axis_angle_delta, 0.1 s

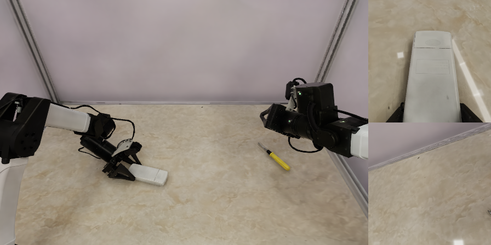R 383 -248 217, 83 27 -49, 3 -90 -43, 35. L 349 163 15, -22 -76 -61, -97 22 7, 54. Camera -174 -3 670, 76 0 -65, 0 -100 0

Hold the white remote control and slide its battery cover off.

right position: -0.3 3.4 -1.4; rotation: 0.14 0.99 0.00 7.6; gripper: 3.4
left position: 1.6 -2.0 0.6; rotation: -0.64 -0.39 0.66 6.1; gripper: 1.4
